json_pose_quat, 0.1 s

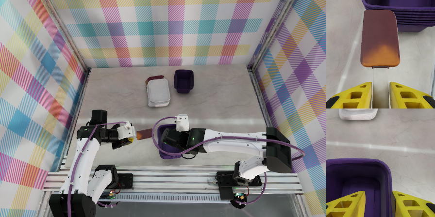R 195 -25 151, 67 11 -73, 11 -99 -4, 27. L 173 204 150, 25 -60 -76, -97 -22 -14, 16. Camera -159 26 947, 52 2 -85, -1 -100 -4
{"right": {"position": [0.195, -0.025, 0.151], "rotation": [0.040, -0.930, -0.045, -0.363], "gripper": 0.027}, "left": {"position": [0.173, 0.204, 0.150], "rotation": [0.160, 0.720, -0.603, 0.305], "gripper": 0.016}}

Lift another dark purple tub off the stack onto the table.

{"right": {"position": [0.165, -0.038, 0.175], "rotation": [0.019, -0.921, -0.026, -0.388], "gripper": 0.026}, "left": {"gripper": 0.000}}
